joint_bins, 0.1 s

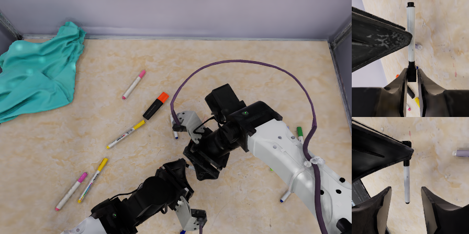R joints 27 108 83 -59 -33 -32, 273 -81 92, -19 54 -82, 83 -37 -43, 48. L joints -54 94 39 23 0 74, 278 -29 79, 49 -69 -54, -52 26 -81, 12. Camera 163 -17 747, 36 1 -93, 1 -100 -1

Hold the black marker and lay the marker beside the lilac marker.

128 128 128 128 128 128 142 128 128 128 128 128 128 0
